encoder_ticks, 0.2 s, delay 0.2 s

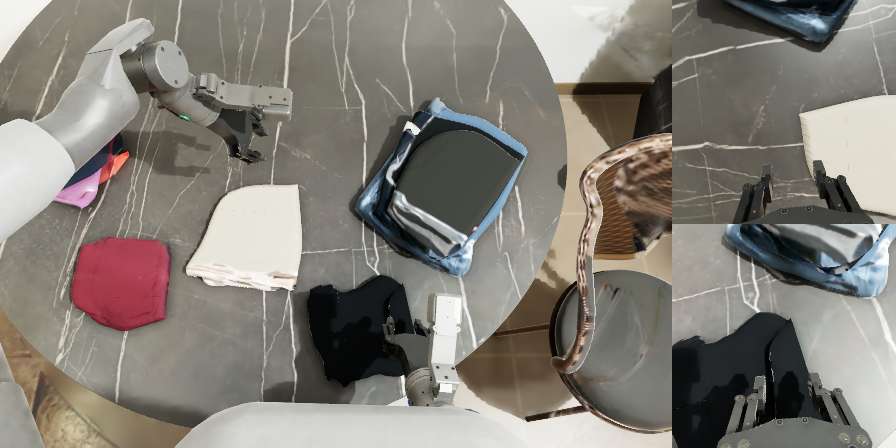R joints -35 17 -33 -126 31 31 -42, 280 -86 61, 69 12 -71, 1 -99 -15, 41. L joints -90 36 109 -61 -38 11 -57, 562 175 155, 14 -41 -90, -99 0 -15, 40. Camera 124 21 880, 38 2 -93, 5 -100 0
1651,2240,1672,611,2396,2397,1570,41,1029,2460,3290,1353,1612,2169,1401,40

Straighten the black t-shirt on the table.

1685,2194,1711,598,2478,2547,1539,40,1029,2460,3290,1353,1612,2169,1401,40
